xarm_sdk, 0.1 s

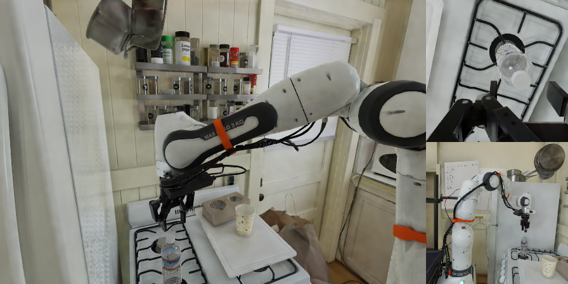R 531 275 263, 0 0 -100, 3 100 0, 60. Camera 28 553 659, 74 -64 -23, -65 -76 1
arm.set_servo_cartesian([530.9, 274.7, 262.7, 179.9, 0.1, 178.2])
arm.set_gripper_position(587)

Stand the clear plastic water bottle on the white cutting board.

arm.set_servo_cartesian([540.5, 283.3, 259.6, 180.0, 0.2, 178.3])
arm.set_gripper_position(583)
